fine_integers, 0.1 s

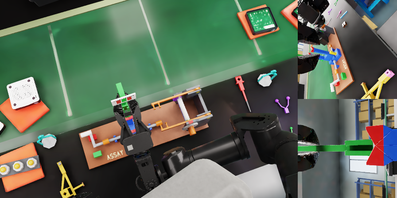R 429 23 294, 96 1 27, -1 100 1, 14. L 195 190 208, 41 -62 -67, 69 69 -23, 20. Camera 153 38 1142, 28 -9 -96, -32 -95 0
42854,2339,29358,4,12983,102,1383,19544,19045,20754,8024,22601,-6458,1965

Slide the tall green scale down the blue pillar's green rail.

42462,2265,28902,14,13007,105,0,19557,19071,20732,8026,22608,-6447,1965
